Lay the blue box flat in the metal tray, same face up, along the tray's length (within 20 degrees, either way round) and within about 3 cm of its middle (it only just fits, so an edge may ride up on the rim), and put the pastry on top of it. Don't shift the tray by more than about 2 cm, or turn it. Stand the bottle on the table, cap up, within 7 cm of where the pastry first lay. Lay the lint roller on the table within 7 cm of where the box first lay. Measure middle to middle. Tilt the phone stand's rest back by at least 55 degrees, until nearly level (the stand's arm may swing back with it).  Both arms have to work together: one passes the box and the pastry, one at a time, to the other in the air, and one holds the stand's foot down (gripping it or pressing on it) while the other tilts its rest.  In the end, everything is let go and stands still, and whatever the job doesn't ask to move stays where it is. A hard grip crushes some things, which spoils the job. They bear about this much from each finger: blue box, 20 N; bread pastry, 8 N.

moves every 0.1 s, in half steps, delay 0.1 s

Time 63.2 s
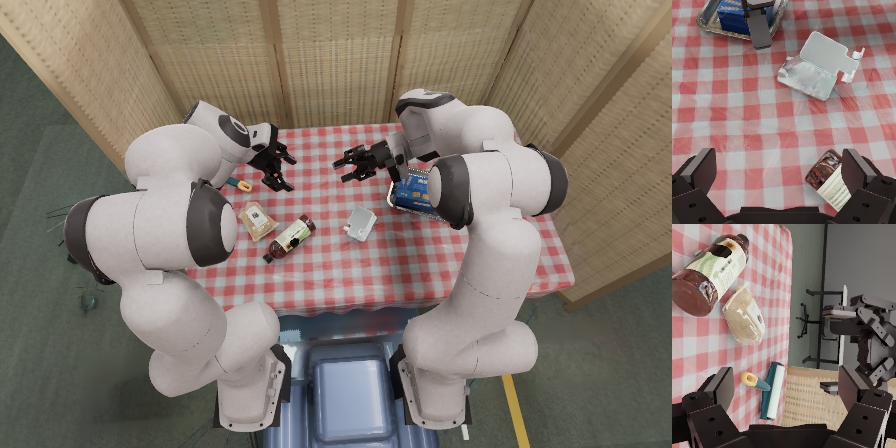C561 R501729415409533475468406491072e568631340 L468727410563578502498504400085e441616308

L418486482503536516500
L416494483503536516500
L417500487502536514500
L411510492502538514500
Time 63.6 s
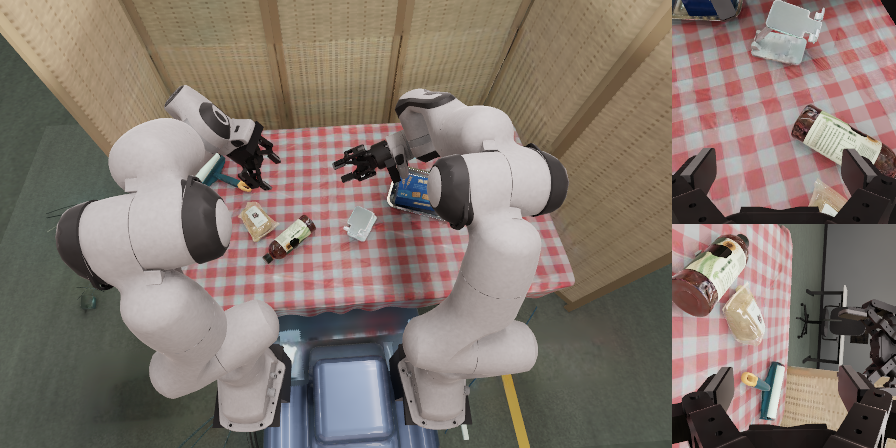C561 R501729415409533475468406491072e568631340 L455725407556583493479506402085e439616308

L407522493502542514500
L424522497501534513500
L436542498501536513500
L445558499499538513500
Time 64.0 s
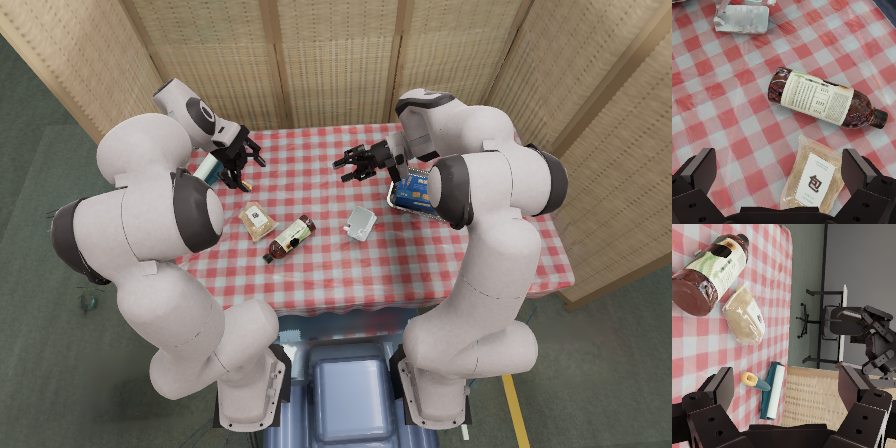C561 R501729415409533475468406491072e568631340 L442727406549586485461506408085e435618311

L455556498499534513500
L461568500501534513500
L462572504502534514500
L465572505505534515500
